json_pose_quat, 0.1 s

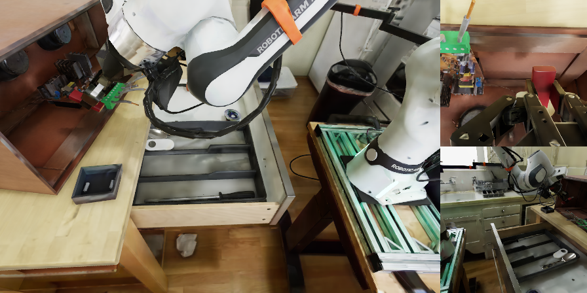R 759 11 129, 71 -4 -70, 6 100 1, 23. Camera 494 381 414, -3 -67 -74, -100 -2 6
{"arm": {"position": [0.759, 0.011, 0.129], "rotation": [0.386, 0.032, 0.922, -0.006], "gripper": 0.023}}

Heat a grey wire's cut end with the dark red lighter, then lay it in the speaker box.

{"arm": {"position": [0.811, 0.034, 0.091], "rotation": [0.392, 0.031, 0.919, -0.013], "gripper": 0.000}}
